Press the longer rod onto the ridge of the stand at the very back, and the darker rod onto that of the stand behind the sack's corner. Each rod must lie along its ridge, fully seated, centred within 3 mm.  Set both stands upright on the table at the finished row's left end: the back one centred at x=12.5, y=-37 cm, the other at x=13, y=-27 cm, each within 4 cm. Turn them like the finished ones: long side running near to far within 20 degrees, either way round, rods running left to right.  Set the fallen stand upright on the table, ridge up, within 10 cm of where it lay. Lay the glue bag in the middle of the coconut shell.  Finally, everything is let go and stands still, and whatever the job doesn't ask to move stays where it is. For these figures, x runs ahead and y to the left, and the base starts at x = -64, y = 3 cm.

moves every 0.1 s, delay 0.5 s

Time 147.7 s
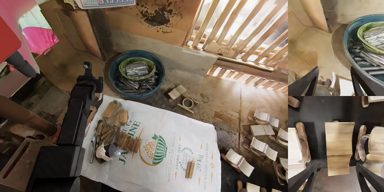C560 R636654219512599503595490471070e607560159 L442630352493552585599513501057e436607233

hold
R487500507502501501494
R473500513503501501494
R461501518505501502500
R456503518504500503492
R456503517504500502492
R458502519505500502500
R456503517504501503492
R457503517503501503492
R457503518504500503500
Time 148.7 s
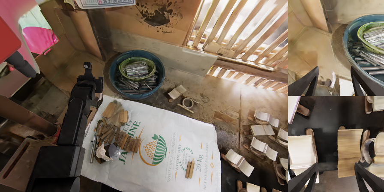C560 R629653224514599507594489469063e603563158 L442630352493552585599513501057e436607233

R457502518504500503493
R457502517504501503493
R456502518504500503500
R456502518504500504492
R457503518504501504492
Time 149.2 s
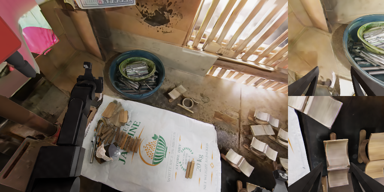C560 R613653232514598512594491467048e592570158 L442630352493552585599513501057e436607233

R458503518504501503495
R456506518505501503490
R457508517505501503490
R457509515504501504495
R461517514502500503500
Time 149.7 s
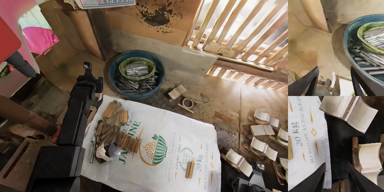C560 R596653240513597518594494465036e581578159 L442630352493552585599513501057e436607233

R463524511e491515515
R466528507498500503500e497515516
R474521502497498503500
R484520499498498502500
R486521499
